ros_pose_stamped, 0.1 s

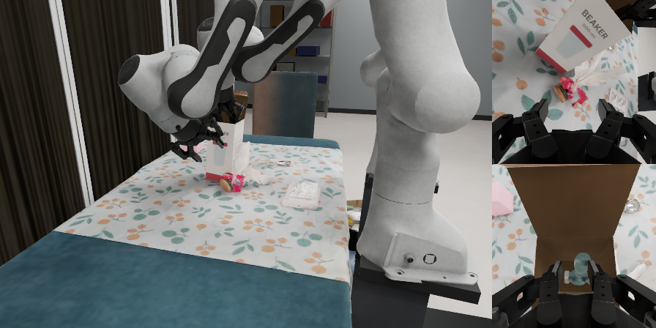R 511 -49 190, 9 -46 -89, -100 -1 -10, 33. L 486 127 151, -19 -68 -71, -76 -35 54, 65. Camera 70 931 437, 33 -88 -34, -93 -36 0
right_pose: {position: {x: 0.5110, y: -0.0492, z: 0.1899}, orientation: {x: 0.682, y: -0.692, z: 0.199, w: 0.132}}
right_gripper: {position: 0.0334}
left_pose: {position: {x: 0.4859, y: 0.1273, z: 0.1508}, orientation: {x: 0.818, y: -0.431, z: 0.078, w: 0.373}}
left_gripper: {position: 0.0647}

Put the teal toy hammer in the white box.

right_pose: {position: {x: 0.5121, y: -0.0484, z: 0.1929}, orientation: {x: 0.682, y: -0.691, z: 0.199, w: 0.133}}
right_gripper: {position: 0.0340}
left_pose: {position: {x: 0.4857, y: 0.1274, z: 0.1509}, orientation: {x: 0.818, y: -0.431, z: 0.078, w: 0.372}}
left_gripper: {position: 0.0650}
